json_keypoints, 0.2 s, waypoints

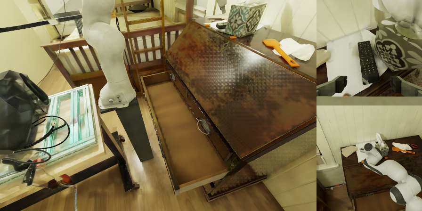R 681 144 353, 40 -20 -89, -48 -88 -2, 78. Camera 69 -627 528, 14 68 -72, 95 -29 -9
{"arm": {"points": [632.6, 167.9, 460.0, 704.3, 187.2, 353.7, 657.1, 101.4, 351.5]}}

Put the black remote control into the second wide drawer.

{"arm": {"points": [635.5, 176.2, 455.1, 706.5, 190.7, 347.6, 656.3, 106.7, 347.7]}}
